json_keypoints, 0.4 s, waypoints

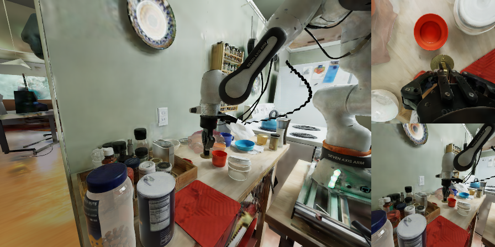R 402 323 85, 0 3 -100, -82 57 2, 11. Camera 51 766 333, 73 -65 -21, -66 -75 2
{"arm": {"points": [401.5, 319.2, 205.1, 414.3, 314.2, 84.9, 388.9, 331.9, 85.5]}}

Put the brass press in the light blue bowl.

{"arm": {"points": [403.2, 287.0, 246.3, 410.7, 280.9, 126.2, 395.1, 293.4, 126.3]}}
